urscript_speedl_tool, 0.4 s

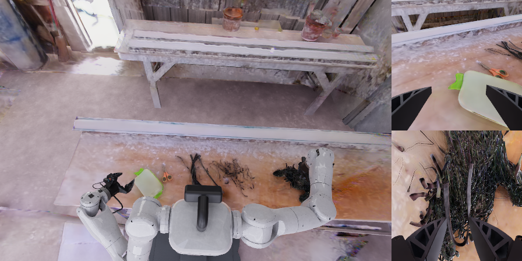R 656 1209 454, 3 100 -1, -6 -1 -100, 30. L -356 1141 401, 37 59 72, 90 -2 -44, 90. Camera 1290, 2 85 53, 100 -2 0

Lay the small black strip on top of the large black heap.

speedl(in_tool([0.060, 0.031, 0.013, 0.01, -0.06, 0.27]), a=5) # right
rq_move(255) # right
speedl(in_tool([0.000, 0.000, 0.000, 0.00, 0.00, 0.00]), a=5) # left
rq_move(0) # left
